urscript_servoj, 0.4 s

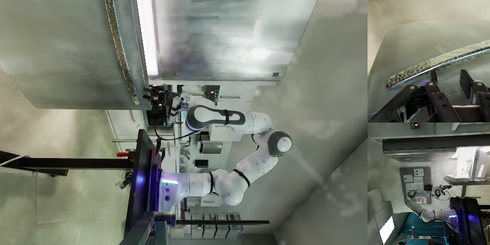R joints 25 34 8 -146 24 194 36, 409 229 -55, 20 11 -97, 48 86 20, 36. Camera -10 835 131, 40 -92 0, 0 0 100
servoj([0.4340, 0.5935, 0.1480, -2.5526, 0.4200, 3.3899, 0.6275])
rq_move(150)

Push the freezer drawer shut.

servoj([0.3311, 0.6843, 0.1529, -2.4616, 0.3426, 3.4610, 0.5930])
rq_move(254)
